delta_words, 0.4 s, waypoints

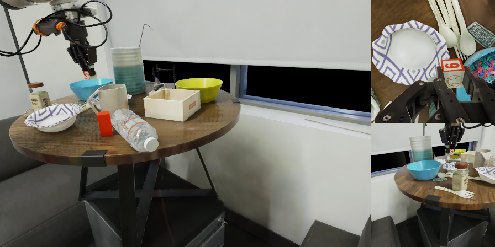R -349 112 811, 8 99 12, -83 0 56, 29. Camera 238, -2 37 93, 100 5 0

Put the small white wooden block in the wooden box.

R right 164 up 13 near 57 tipaway 3 ccw 5 tipright 2 close 29
